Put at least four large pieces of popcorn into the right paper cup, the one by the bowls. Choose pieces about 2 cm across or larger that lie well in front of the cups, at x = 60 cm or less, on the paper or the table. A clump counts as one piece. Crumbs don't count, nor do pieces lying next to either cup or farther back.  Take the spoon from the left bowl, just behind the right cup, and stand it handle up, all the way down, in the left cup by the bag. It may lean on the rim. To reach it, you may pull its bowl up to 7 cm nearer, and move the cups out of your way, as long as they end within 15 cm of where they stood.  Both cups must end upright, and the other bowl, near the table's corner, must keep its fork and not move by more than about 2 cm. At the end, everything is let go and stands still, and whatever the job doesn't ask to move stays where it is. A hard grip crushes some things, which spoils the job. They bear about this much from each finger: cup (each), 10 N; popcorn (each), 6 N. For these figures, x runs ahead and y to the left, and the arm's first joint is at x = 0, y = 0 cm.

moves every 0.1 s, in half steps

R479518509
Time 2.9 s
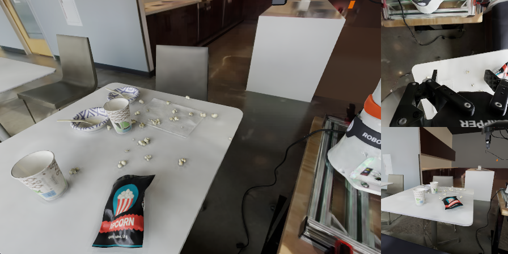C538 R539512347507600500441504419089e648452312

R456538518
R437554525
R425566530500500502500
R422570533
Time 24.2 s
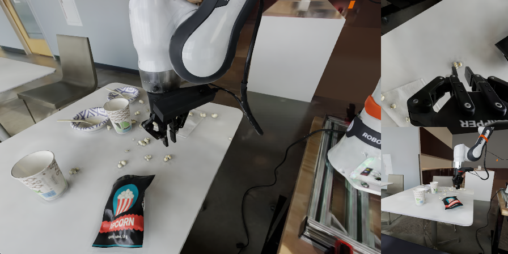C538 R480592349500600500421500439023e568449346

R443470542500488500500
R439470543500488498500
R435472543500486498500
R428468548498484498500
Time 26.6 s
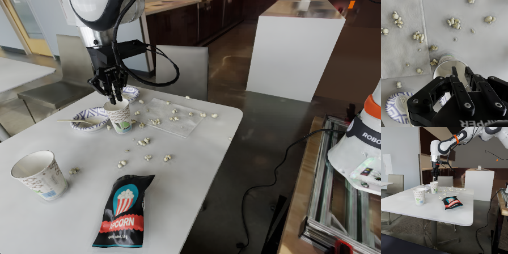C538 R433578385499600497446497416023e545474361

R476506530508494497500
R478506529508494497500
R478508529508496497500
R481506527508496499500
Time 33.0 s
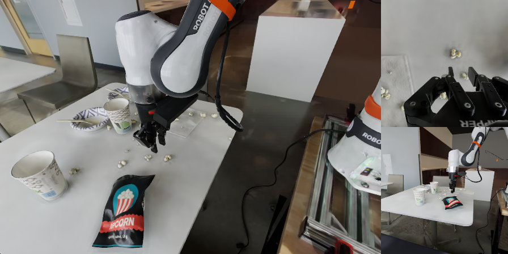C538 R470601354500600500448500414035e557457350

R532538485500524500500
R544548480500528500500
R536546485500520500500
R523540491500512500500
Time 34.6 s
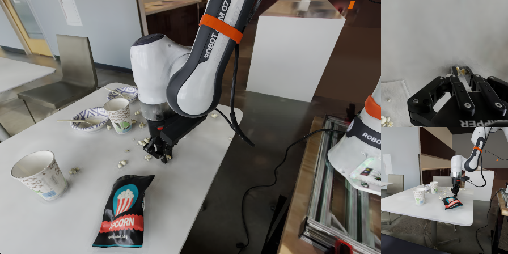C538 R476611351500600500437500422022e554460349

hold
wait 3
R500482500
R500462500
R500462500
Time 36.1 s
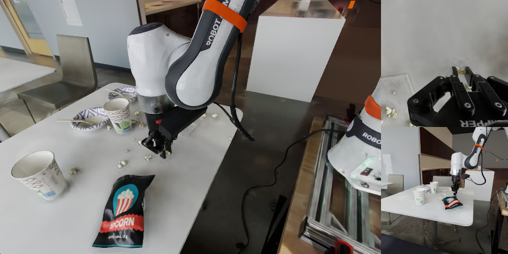C538 R475606351500600501437501422022e557458349

hold
hold
hold
hold
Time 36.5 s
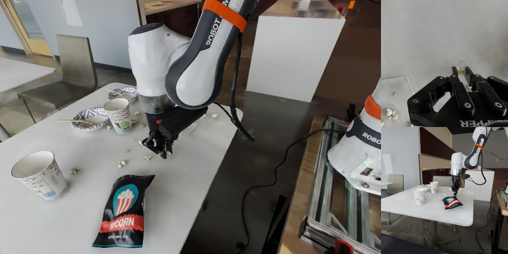C538 R476606351501600500437501423022e557458349

hold
hold
R489460508500494500500
R480420515500490500500
R457394536500488500500
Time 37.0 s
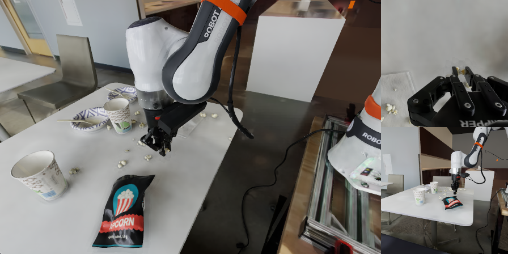C538 R474601352500600500439500421022e559456349

R435384555500486500500
R419396570500486500500
R409414575500486500500
R404430578500486498500
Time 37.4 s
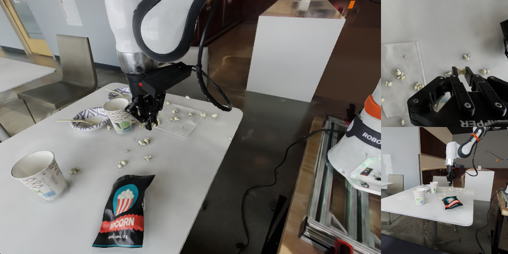C538 R464584362499600501445500416022e563453350

R397438577500486498500
R397458571498488498500
R398478566498488498500
R405494561498490498500
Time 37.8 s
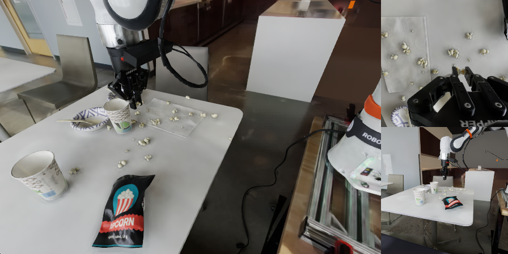C538 R453573372499600501451500413022e560456354

R406512563497490496500
R406524565499492496500
R408530565500492498500
R426532552
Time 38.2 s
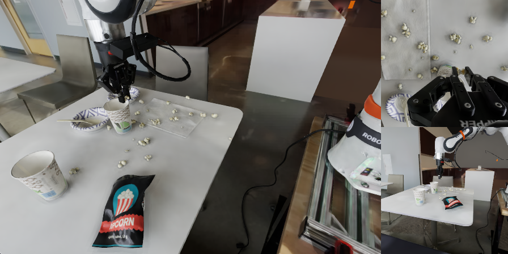C538 R443573379499600499455499411022e553463357

R436532549502496498500
R444530546504496497500
R447528544504496497500
R453526543504496497500
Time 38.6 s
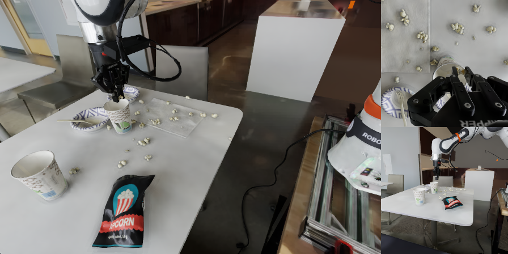C538 R436575384499600498457498410022e548470360

R461526540506496497500
R465526537506498497500
R470526534506498497500
R472524532506498497500
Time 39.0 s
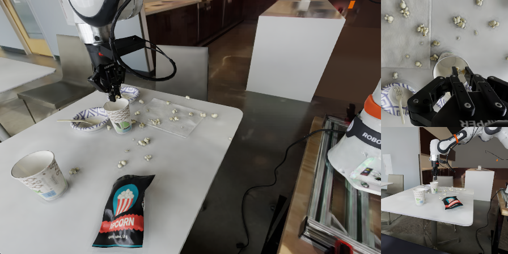C538 R433576386499600497459497409022e545474362

R472524534506498497500
R474524532508500497500
R480522529508500497500
R485522526508500497500
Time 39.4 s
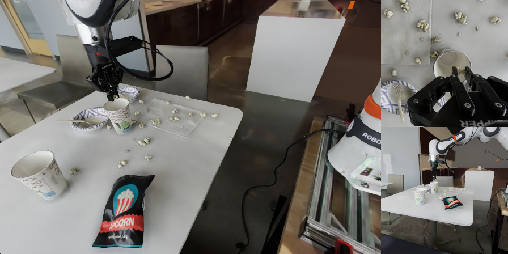C538 R430576388499600497459497409022e543477362

R489520522508500497500
R491520521508500497500
R493520521508500497500
R495520519508500497500
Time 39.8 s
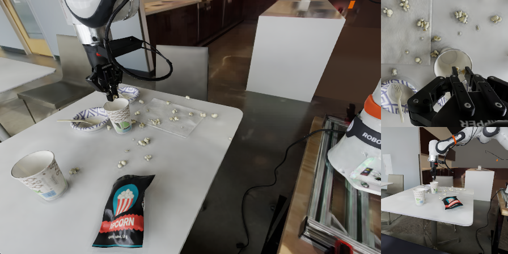C538 R430577389499600497459497409022e543478363

R495518519508500497500
R494514513506500497500
R495506505
hold
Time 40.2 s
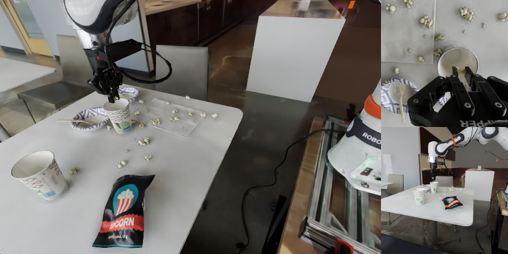C538 R429579390501600499460500408022e541481363

hold
R502496500
R504496501
R504498501
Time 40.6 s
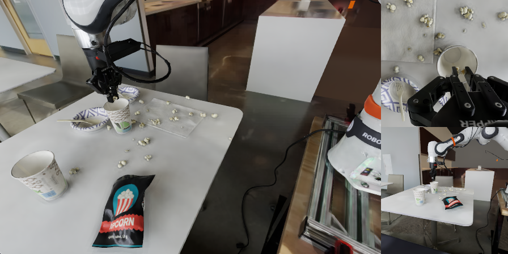C538 R429579391501600500460500408022e541481362

R504500499
R504498497
R504498497
R504500497
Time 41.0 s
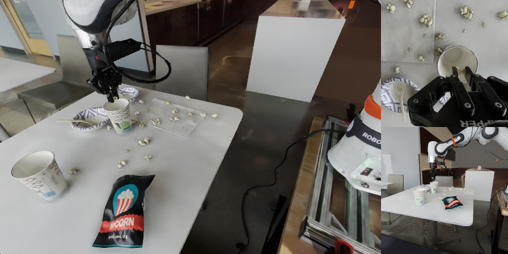C538 R429579391501600500459500409022e541482363

R504498497
R504528497
R504560497
R502582498
R496578501
R492564503
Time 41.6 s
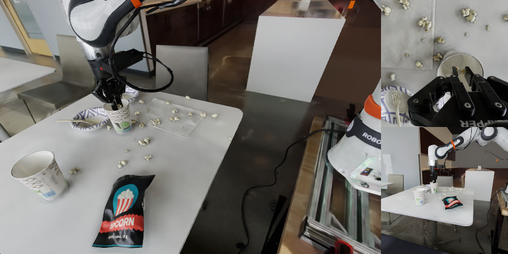C538 R430587390503600499459500409022e540484363

R490538503503500506500
R488518504503500506500
R488506504503500506506
R490504503503500506506
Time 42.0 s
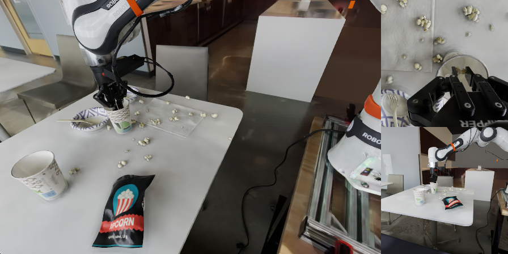C538 R430591390503600499459500409026e539486363

R490504503503500506500
R490504503
R494504501
R498504500
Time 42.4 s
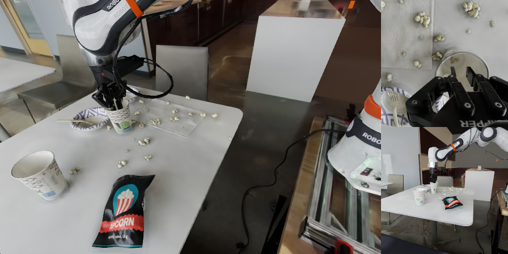C538 R429591390501600500459500409028e539486363

hold
hold
hold
hold
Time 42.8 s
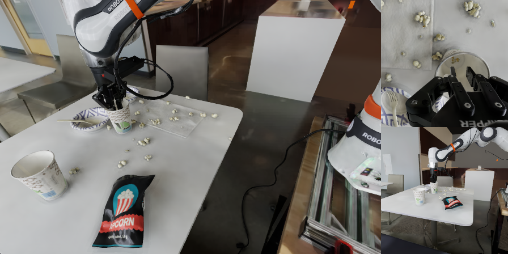C538 R429592390500600500459500409028e539485363

R502450500500496500500
R502404500500490500500
R534384510498484500508
R569382517497480496508
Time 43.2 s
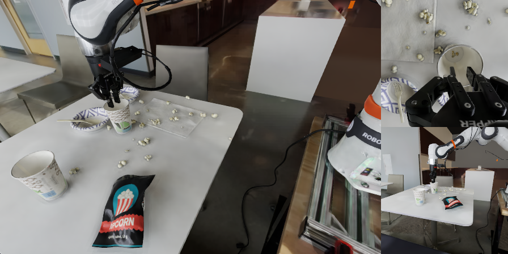C538 R428582392498600502461501408033e542481363

R600424523495480495506
R618466524495480495500
R624498521493482495500
R594508507494484497500
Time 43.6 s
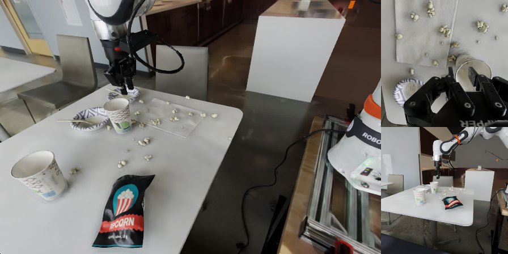C538 R442575398501600503467503406036e550469364

R585520502494484499500
R579528501494484501500
R581536505494482503500
R565526503494486503500
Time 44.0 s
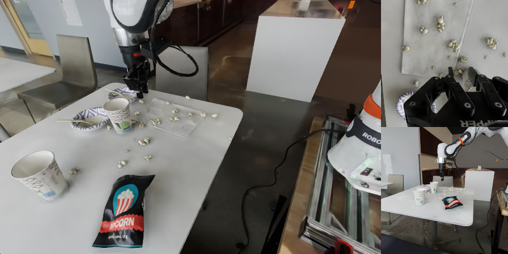C538 R453581401501600502472503404036e555465365

R563530505494486503500
R562534508494484503500
R562540508494484503500
R549534505494486503500
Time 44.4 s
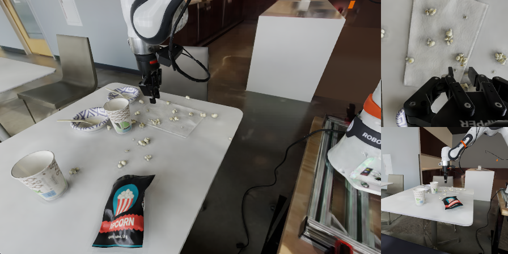C538 R461587403501600502475502403036e558463366

R535534503496486503500
R520532499496488503500
R512530496496488503500
R506528499498488502500
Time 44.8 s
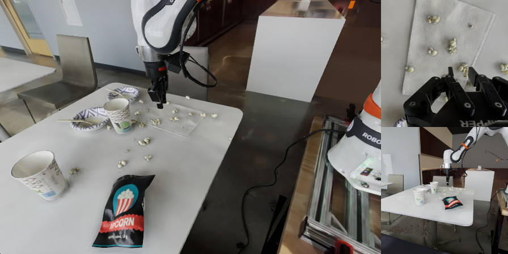C538 R467594404501600501478501402036e559463367

R500526502498488502500
R497524505498490502500
R495524507498490502500
R495524509498490502500
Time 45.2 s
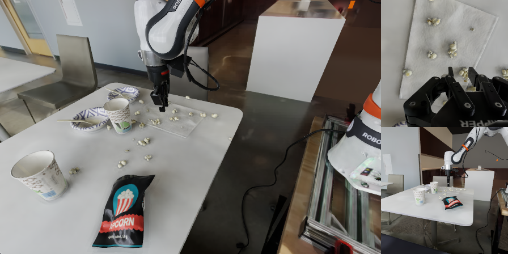C538 R469597403501600501480501402036e558463368

R495524509498490502500
R495524509498492502500
R493518507498492502500
R491512507496492503500
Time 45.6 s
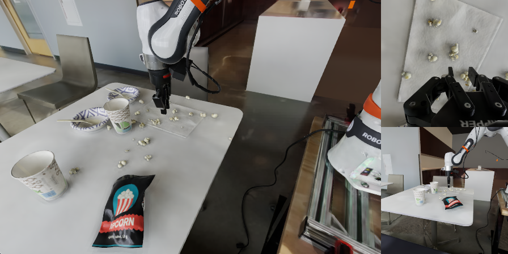C538 R469600404501600501481501402036e558464368

R489506506496492503500
R487504506498492502500
R486502504498494502500
R486502504498494502500
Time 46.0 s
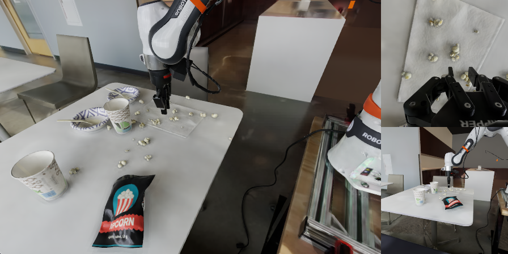C538 R470600404501600501482501402036e558464369

R488502504498494502500
R488502504
R488502504
R490502501
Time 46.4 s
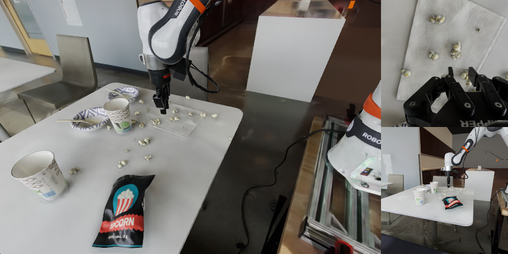C538 R469600404500600501485501401036e557465369

R494502501
hold
hold
hold
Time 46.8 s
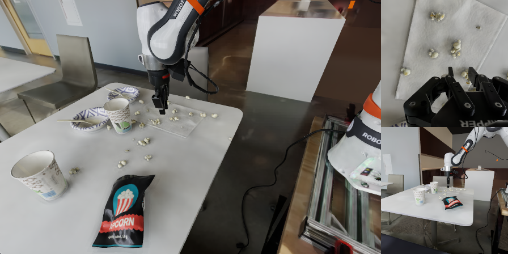C538 R468601405500600500485500401036e557465370

hold
R504498497
R504498497
R504498497
R504498497
R504498497
R504498497
R518510500500504498500
R534522499
R548532499500508498500
R555538501500508500500
R541528503500508502500
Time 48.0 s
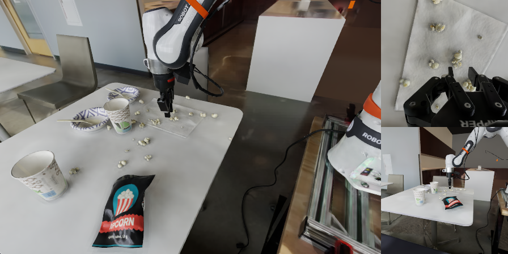C538 R473605404502600499483499401036e557465371

R526526500503506504500
R512524500503506504500
R504524499503504504500
R502524502
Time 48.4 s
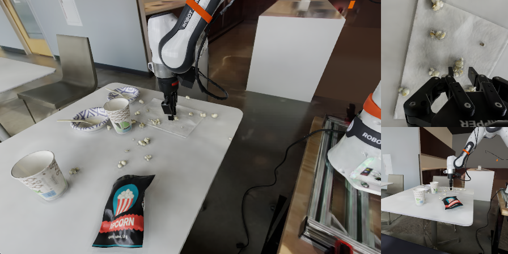C538 R476608404501600499483499402036e558466371

R501522504
R501518504
R499512504
R499508504
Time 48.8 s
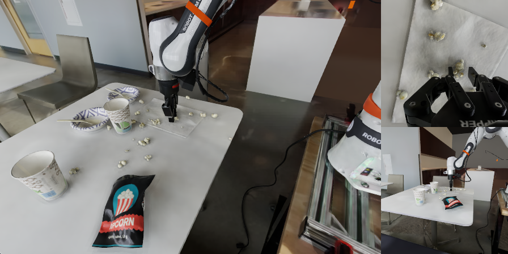C538 R476610404501600498483499402036e557467372

R499506504504504501486
R499506506504504501486
R499506506504504501488
R499506504
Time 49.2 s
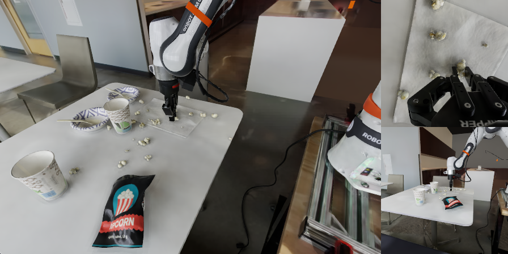C538 R476610405501600499482499402022e557467372

R500504500
hold
hold
hold
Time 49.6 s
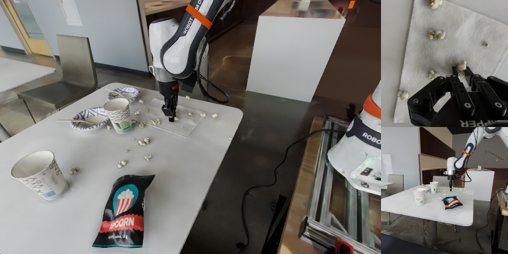C538 R475610404501600500481500402022e556467371

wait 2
R500478502
R500458500
R500458500
R504464497
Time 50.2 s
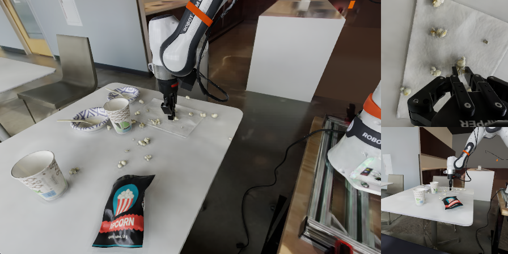C538 R474608405499600501481501402022e557466371

R507474495
R513482492
R513486490
R513486490
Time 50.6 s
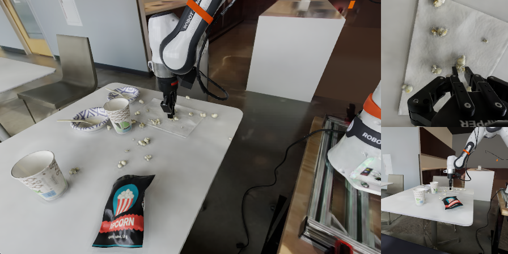C538 R474607405499600502481501402022e557465371

R511486492
R507488493
R503494495
hold
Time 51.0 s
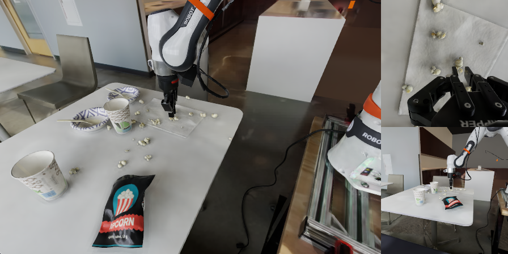C538 R476605405501600501481501402022e558464370

hold
hold
hold
R496502499
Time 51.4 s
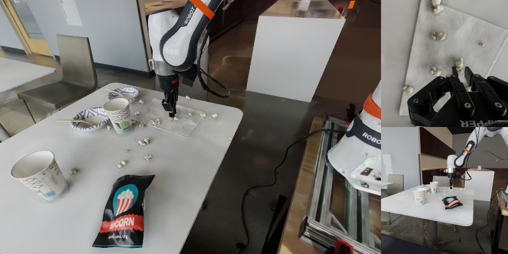C538 R476605405501600501481501402022e559464370

R496502499
R496502499
R496502501
R496502503
R498502502
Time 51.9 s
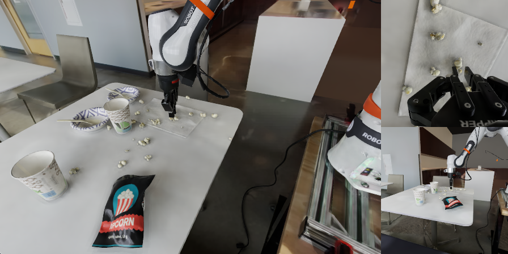C538 R476605404501600500480500402022e559464370

R498502502500498500514
R498502502500498500514
R498502502500500500512
R498502502
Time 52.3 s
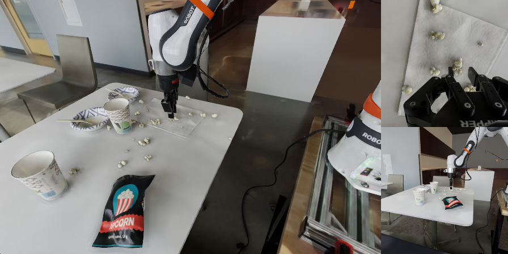C538 R476605404501600500481500402036e559464370

R498502502
R498502502
R498502502
R498502502
R498502502
R498502502
R498502502
R496514503
R496524503
R496530503
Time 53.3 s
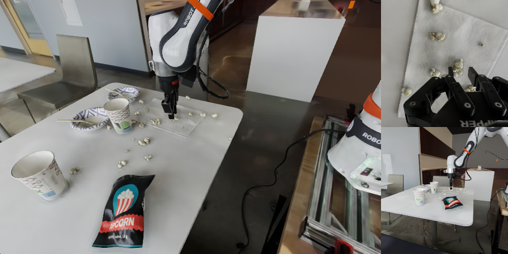C538 R476607404501600500481500402036e558465371

R496530503
R492524503
R492516503
R490508503
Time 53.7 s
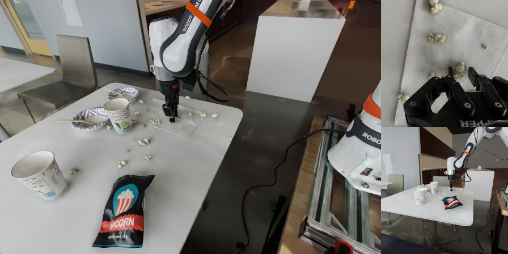C538 R477610404502600499480499402036e557467372

R490504503
R492502501503498504485
R492500501503498504485
R492500501503498504488
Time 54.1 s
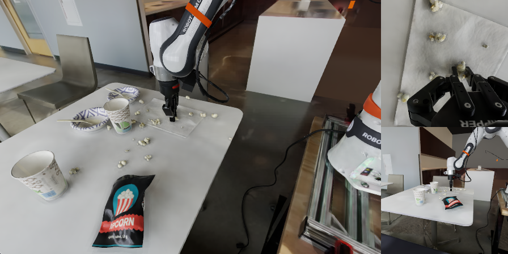C538 R476610404502600499480499402023e557467372

R494502501
hold
hold
hold
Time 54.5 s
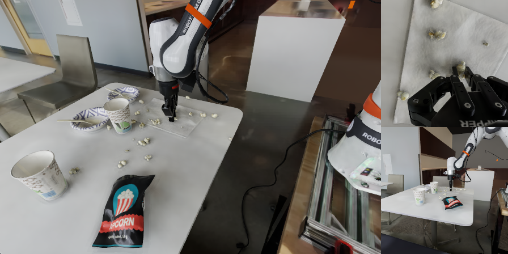C538 R475610404500600499481499402021e556467372

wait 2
R504500501
R504498501
R504478501
R504458501
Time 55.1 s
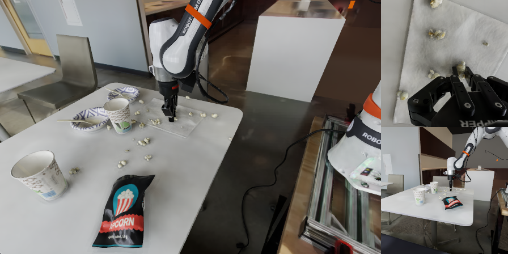C538 R475610404500600500481500402021e556467372

R504460501
R506462499
R510472497
R515480492
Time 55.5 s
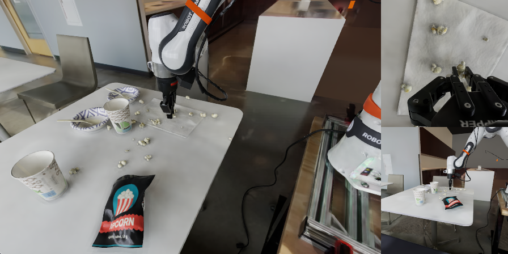C538 R474607406498600501481500402021e557466371

R517484492
R517486492
R513486492
R509488495
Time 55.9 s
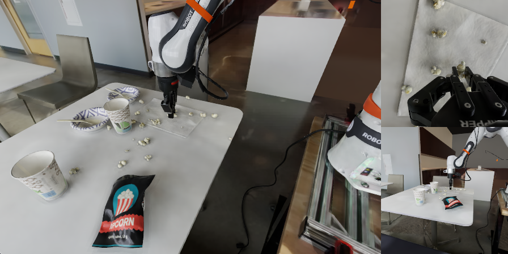C538 R475606405500600500481500402021e558465371

R505492495
R503496495
hold
hold
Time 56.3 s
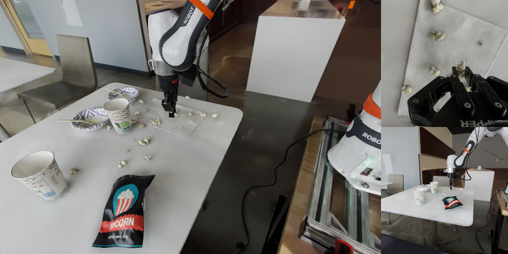C538 R476605404501600500481500402021e559464370

R498502502
R496502503
R496502503
R496502501
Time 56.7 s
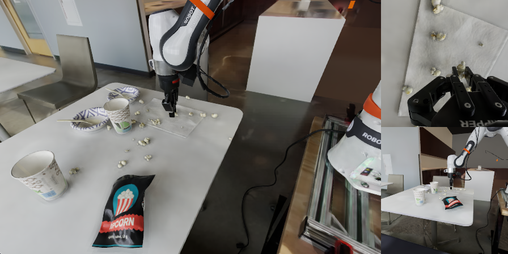C538 R476605404501600500481500402021e559464370

R496502501
R496502501
R496502501
R486460498500516502500
R473418494500532502500
R447388485500546500500
R428372476500552500500
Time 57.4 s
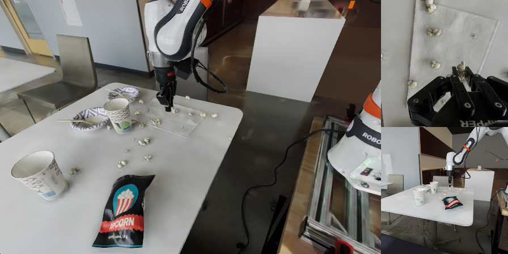C538 R472596404500600499468499405021e560461368

R411376466502556498500
R400388463502558498500
R401418467502554498500
R404444475500550498500
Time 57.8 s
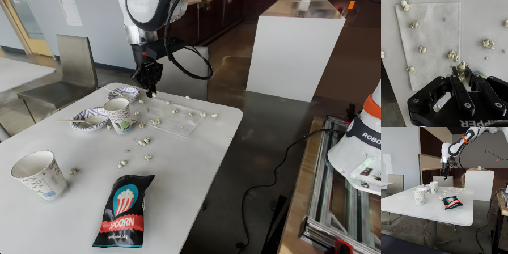C538 R460579399499600500448500414021e560459362

R415468483500544498500
R409494486500544498500
R403512485500544498500
R401522483500542498500
